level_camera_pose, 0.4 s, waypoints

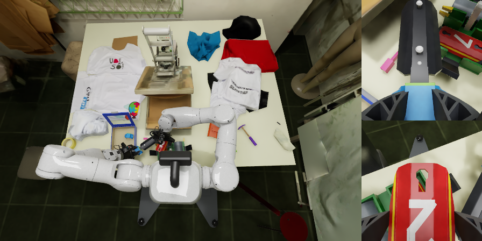R -136 1167 228, -21 89 -41, -93 -5 38, 64. L -308 1210 196, 45 82 34, 60 0 -80, 30. Camera 1343, -1 95 32, 100 1 0
R466792307479589459407495538064 L423802299545582534560500420030

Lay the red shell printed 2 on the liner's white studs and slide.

R446794313467590471434499575062 L423802299545582534560500420000
